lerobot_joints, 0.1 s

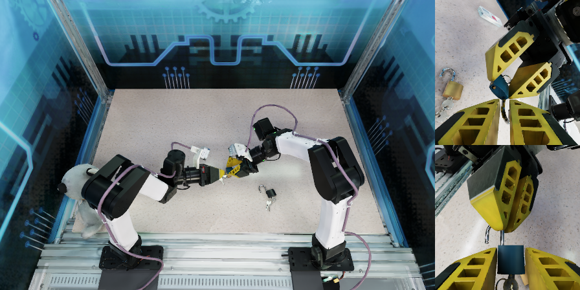R joints 24 111 69 -32 -57 -71, 287 -20 94, -22 83 -51, 97 25 -2, 24. L joints -30 101 27 54 43 -37, 270 16 100, 25 -93 -27, -55 -36 75, 8. Camera -166 19 938, 55 1 -83, 1 -100 -1
{"right_j1.pos": 24.1, "right_j2.pos": 111.3, "right_j3.pos": 68.6, "right_j4.pos": -31.8, "right_j5.pos": -57.4, "right_j6.pos": -71.1, "right_grip.pos": 26, "left_j1.pos": -29.9, "left_j2.pos": 101.1, "left_j3.pos": 27.0, "left_j4.pos": 53.7, "left_j5.pos": 43.2, "left_j6.pos": -37.3, "left_grip.pos": 8}

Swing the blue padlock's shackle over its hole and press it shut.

{"right_j1.pos": 24.1, "right_j2.pos": 111.3, "right_j3.pos": 68.6, "right_j4.pos": -31.8, "right_j5.pos": -57.4, "right_j6.pos": -71.1, "right_grip.pos": 0, "left_j1.pos": -30.3, "left_j2.pos": 100.9, "left_j3.pos": 26.0, "left_j4.pos": 54.7, "left_j5.pos": 41.9, "left_j6.pos": 1.5, "left_grip.pos": 7}
